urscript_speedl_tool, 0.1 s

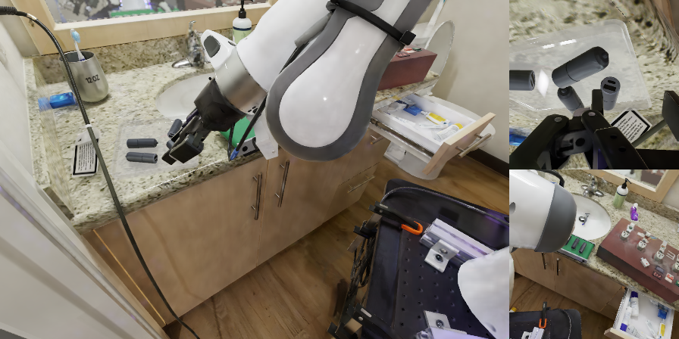R -135 299 352, -68 73 4, -7 0 -100, 50. Camera 354, 3 70 71, 100 -4 0

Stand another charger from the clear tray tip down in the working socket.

speedl(in_tool([0.000, 0.000, 0.000, 0.00, -0.02, -0.02]), a=5)
rq_move(110)
